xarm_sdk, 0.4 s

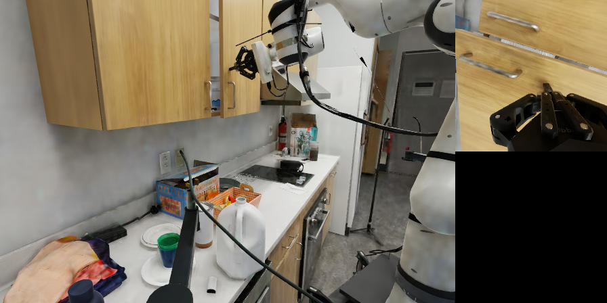R 692 39 688, 91 36 -21, 8 34 94, 0. Camera -110 639 586, 79 -57 -23, -58 -81 0
arm.set_servo_cartesian([692.4, 38.9, 688.3, 102.5, 16.3, 115.3])
arm.set_gripper_position(0)

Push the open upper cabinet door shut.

arm.set_servo_cartesian([732.2, 46.2, 677.3, 102.6, 14.4, 114.7])
